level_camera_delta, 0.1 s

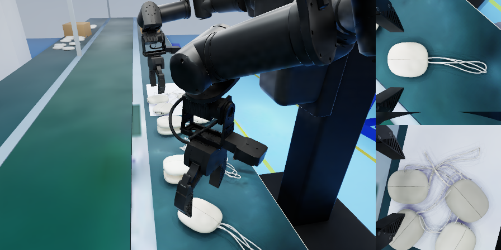R -142 445 1160, 0 100 -1, 41 -1 -91, 108. L 31 442 441, -5 100 4, -60 0 -80, 108. Camera 492, 0 47 88, 100 -1 0

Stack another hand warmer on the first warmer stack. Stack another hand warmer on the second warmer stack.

R496508499501501501499 L500509500498501497499
